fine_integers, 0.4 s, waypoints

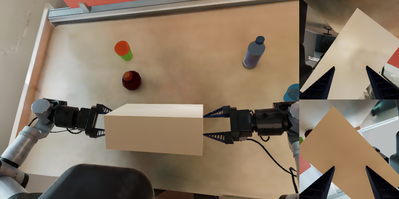R 304 -175 219, -6 97 -23, -95 1 30, 70. L 303 175 219, -5 -94 -33, 98 1 -18, 71. Camera 159 -167 993, 29 25 -92, 7 -97 -24
30383,-17471,21921,-12464,16029,13348,7048,30315,17544,21929,13828,15882,-11812,7149

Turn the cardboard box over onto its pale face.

30374,-17120,21944,-9761,17062,16097,6988,30343,17280,22062,11599,17100,-14789,7076
